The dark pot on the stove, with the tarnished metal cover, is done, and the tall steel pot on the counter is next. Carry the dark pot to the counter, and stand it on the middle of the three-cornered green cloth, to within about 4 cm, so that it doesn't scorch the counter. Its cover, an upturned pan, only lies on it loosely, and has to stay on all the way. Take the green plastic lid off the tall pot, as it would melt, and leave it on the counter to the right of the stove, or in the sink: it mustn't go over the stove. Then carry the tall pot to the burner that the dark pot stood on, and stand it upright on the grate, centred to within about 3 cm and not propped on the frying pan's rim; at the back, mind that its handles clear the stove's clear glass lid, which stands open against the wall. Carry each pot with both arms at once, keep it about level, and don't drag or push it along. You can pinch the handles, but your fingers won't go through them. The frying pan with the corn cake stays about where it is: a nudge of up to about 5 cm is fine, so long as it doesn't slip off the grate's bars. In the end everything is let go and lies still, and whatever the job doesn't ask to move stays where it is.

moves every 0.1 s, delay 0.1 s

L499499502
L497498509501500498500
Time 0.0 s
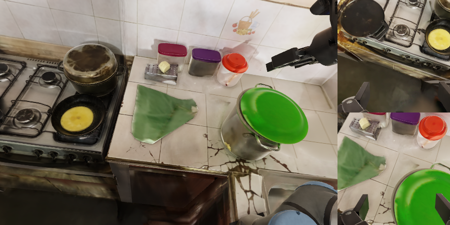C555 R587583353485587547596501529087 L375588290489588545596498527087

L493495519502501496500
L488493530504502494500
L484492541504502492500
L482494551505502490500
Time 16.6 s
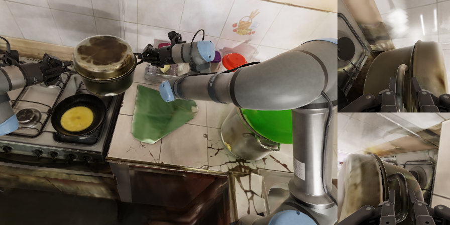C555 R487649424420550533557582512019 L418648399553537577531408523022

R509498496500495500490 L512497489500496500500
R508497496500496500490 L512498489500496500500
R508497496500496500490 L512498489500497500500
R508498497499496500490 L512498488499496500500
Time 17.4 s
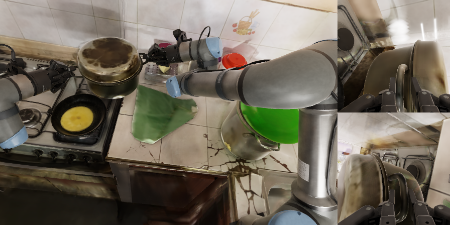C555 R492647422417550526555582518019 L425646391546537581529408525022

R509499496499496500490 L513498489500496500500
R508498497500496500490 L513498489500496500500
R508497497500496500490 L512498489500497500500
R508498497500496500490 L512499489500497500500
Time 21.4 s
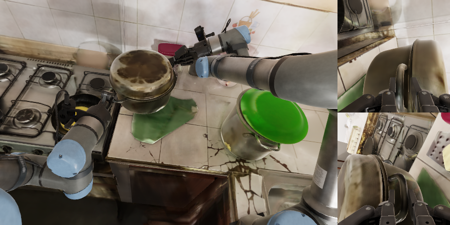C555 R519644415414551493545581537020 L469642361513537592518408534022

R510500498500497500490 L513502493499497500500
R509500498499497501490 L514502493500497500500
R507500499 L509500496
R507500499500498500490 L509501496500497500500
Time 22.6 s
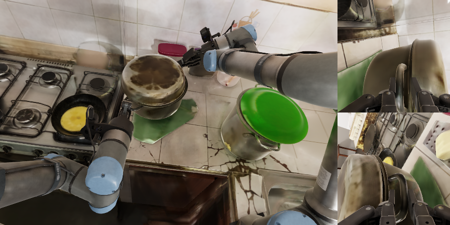C555 R527645413415551484541581541019 L483643354504536593514408536022

R507503498500498500490 L508505496500498500500
R507504498 L509505495500497500500
R509505497500497500490 L513506494500496500500
R509506498499498500490 L513506494500496500500
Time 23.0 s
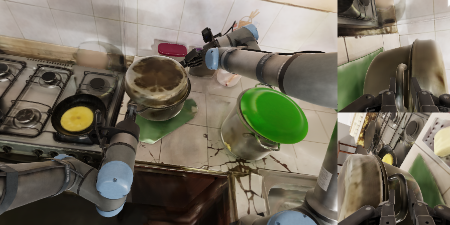C555 R529645413416551482540581543019 L487644353501537593513408536022

R510506497499497500490 L514507494500497500500
R509506498499497500490 L513507494500497500500
R509507497500497500490 L513507493499497500500
R508507498500497500490 L512507494499497500500
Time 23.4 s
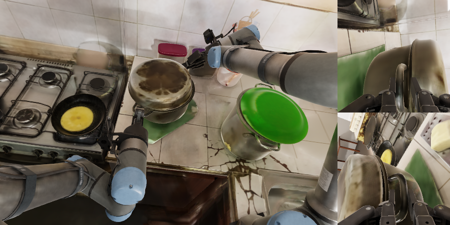C555 R533646412417551478538581544019 L492645350497536593512408536022

R506505498 L508505496
R505508499 L505508498
R503511499 L502510499
R504514499 L502513499500498500500
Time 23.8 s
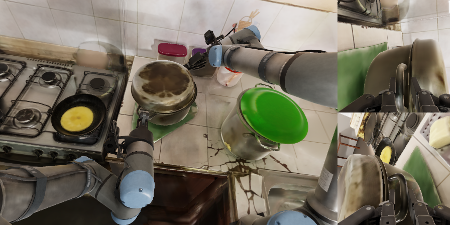C555 R534648411417551477537581545019 L495647348496537593511408537022

R503513500 L502511499
R503512500 L502510499
R503511500499499500490 L501509499
R503510499 L501509499
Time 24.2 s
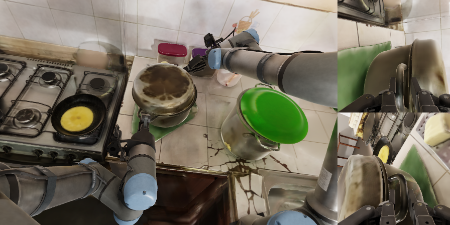C555 R535651411417551477537581545019 L496650348495537593510408537022

R503510499 L501508500
R502508500 L501507500
R502509499 L500507500
R502508499 L500506499
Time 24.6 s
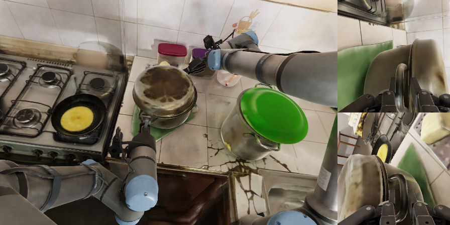C555 R535653411417551476537581545019 L497653348494537593510408537022

R502508499 L500506499
R502507499 L500505500
R502507499 L500505500500498501500
R502506500 L500505500
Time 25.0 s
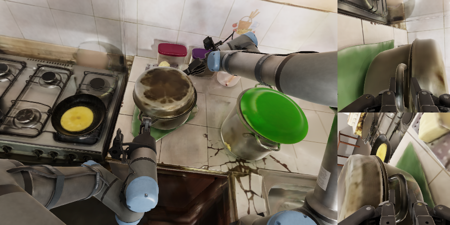C555 R536655411417551476537581545019 L497654348494537593510408537022

R502506499 L500505500
R502506499 L500505500
R502506499 L500505500
R502506499 L500505500
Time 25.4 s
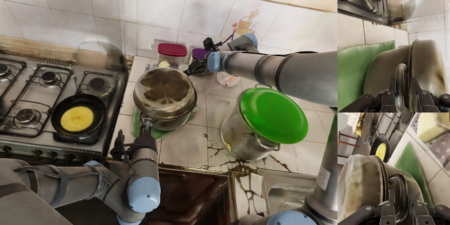C555 R536656411417551476537581545019 L498655347493537593511408538022

R502506500 L500505500
R502506500499499500490 L500504500
R501506499 L500504500
R501506499 L500504500
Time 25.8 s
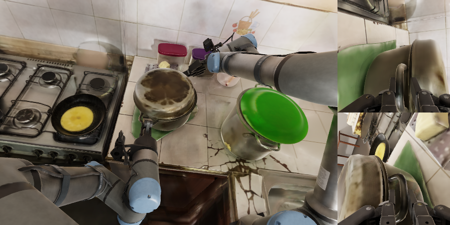C555 R536657411417551475536581545019 L498656347493537593511408538022

R502506499 L500505500
R502505499 L500504500
R502504499 L500503500
R501504499 L499502500
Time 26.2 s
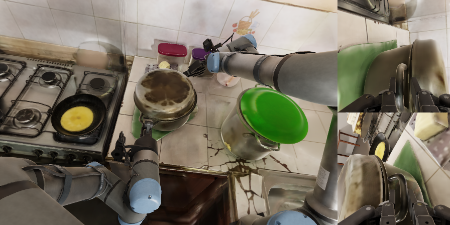C555 R536658411418551475536581546019 L498657347493537593511408537022

R501504499 L499502500
R501503500
hold
hold
hold
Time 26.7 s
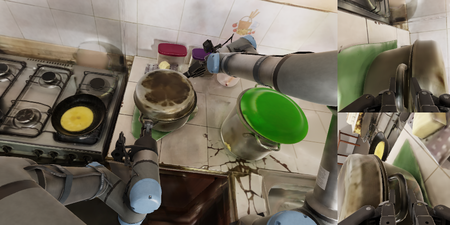C555 R536658410418551475536582545019 L498657347493537593510408538022

hold
R500501500501500500519 L500501500500500500515
R500502500501500500519 L500502500500500500515
R500503500501500500519 L500503500500500500515
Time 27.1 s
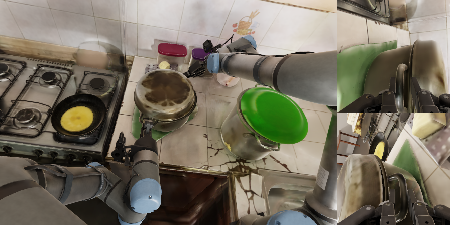C555 R536659411418551475536582545019 L498657347493537593510408538022

R500503499499500500510 L500504500
R500503499 L500503500
R500503499 L500503499
R505498501 L500500494
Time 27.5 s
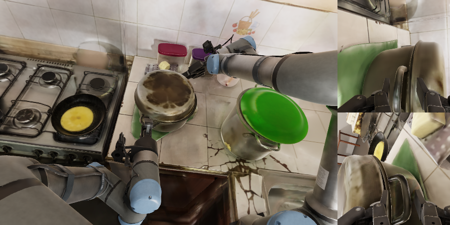C555 R536659411417550475536582545038 L498658347493537593510408537037

R510495503 L500497488
R514492504 L500495484
R515490505 L501493484
R515490504 L501494484
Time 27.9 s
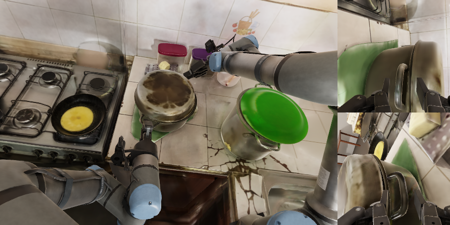C555 R540658412417550474536582545038 L498657344493537593510408537037

R515490504 L501493484
R514490504 L501494484
R513490504 L501494486
R509492503 L501496489
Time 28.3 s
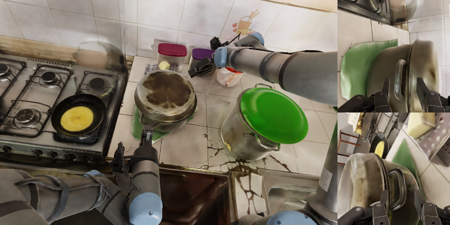C555 R545655413417550475536582545038 L499655338493537593510408537037

R506490501 L500492493
R504486501 L500488495
R505482501 L500484495
R505482501 L500484495
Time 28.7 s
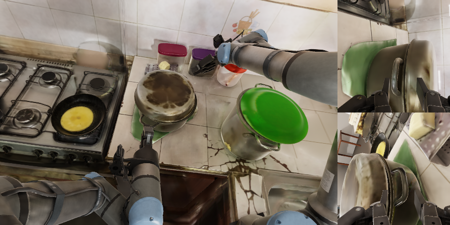C555 R547652414417550475536582545038 L499652336493537593510408537037

R505482501 L500484495
R504482501 L499484495
R504482501 L500485495
R503488500 L500490496
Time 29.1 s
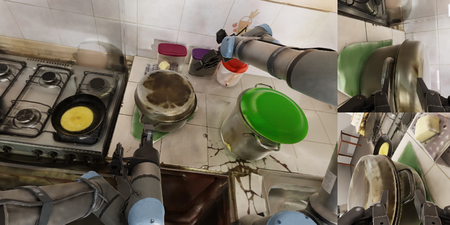C555 R548646414417550475536582545038 L499646334493537593510408537037

R502493500 L500495498
R501498500
R501498500
hold
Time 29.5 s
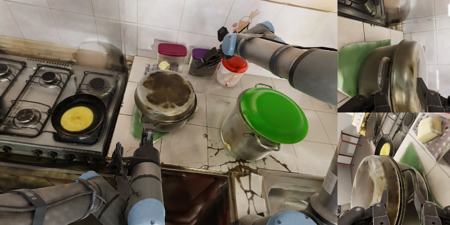C555 R549644414417550475536582545038 L499644334493537593510408537037

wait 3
R504501501
R517502504500501499500
R536505507499502497500
R556508508498502495500
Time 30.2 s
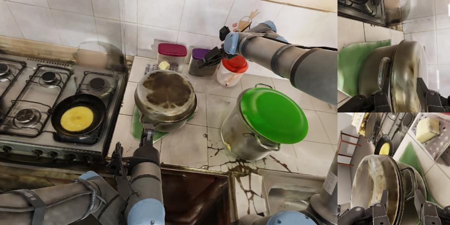C555 R552643415418551475537581545038 L499644333493537593510408537037

R573510506497502494500
R587509502496502494500
R599508494495502494500
R606504485494501494500
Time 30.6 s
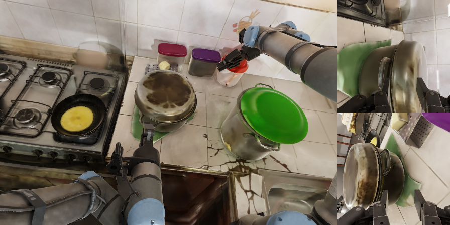C555 R574645417420555476543580542038 L499644333493537593510408538037

R610500474493501496500
R609495465492500498500
R605491455492499500500
R598486449492498501500
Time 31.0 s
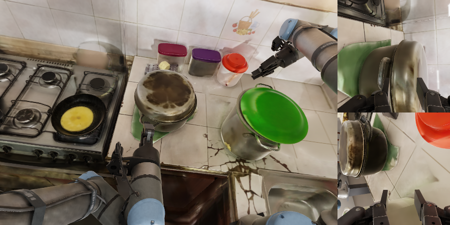C555 R618644408423557471548581534038 L499644333493537593510408538037

R590483444492499503500
R578481445493499504500
R566482447494499505500
R552483454496499505500
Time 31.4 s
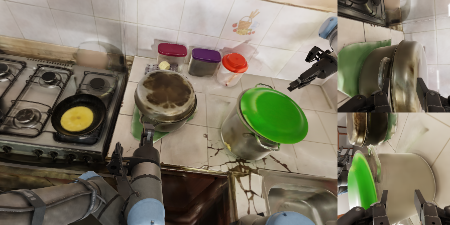C555 R650637388422552465545585527038 L499644333493537593510408538037

R537487464497499504500
R522492477498499503500
R509498491
R503501498
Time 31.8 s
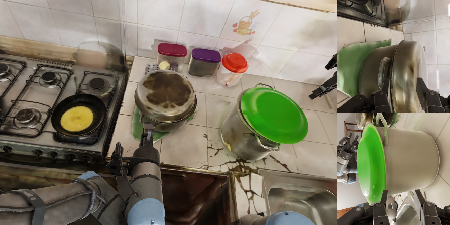C555 R662632377421548462541588525038 L499644333493537593510408538037

R500502501
R500502500
R500502500
R500502500
hold
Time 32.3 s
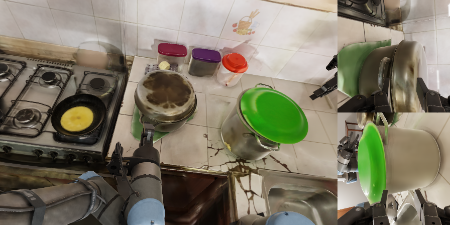C555 R663632376420547462540588525038 L499644333493537593510408538037

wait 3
R494506482495500507500
R482512446486499522500
R472510416478500536500
R474502425480501534500
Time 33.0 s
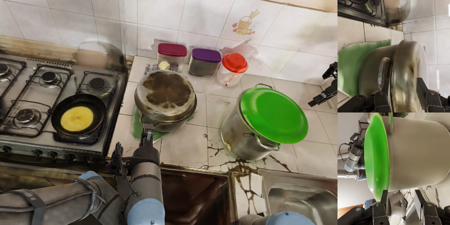C555 R659635365415530457526595515038 L499644333493537593510408538037

R486497461489501519500
R496498490497500505500
hold
hold
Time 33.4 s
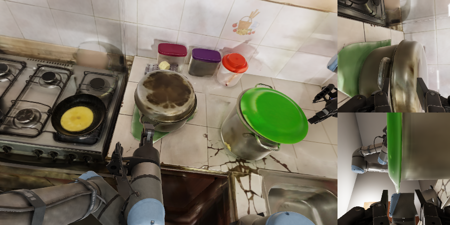C555 R655635351410503456503600501038 L499644333493537593510408538037

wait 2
R489498495
R469497483
R459497477
R472497483
R491499495
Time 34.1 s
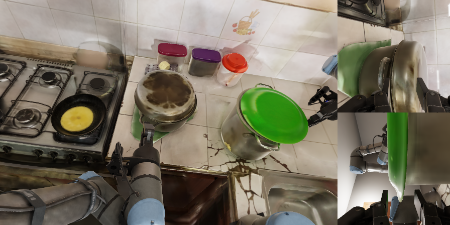C555 R645635345411503455503600501038 L499644333493537593510408538037

hold
hold
hold
R500500500500501500462
R500500500500501500462
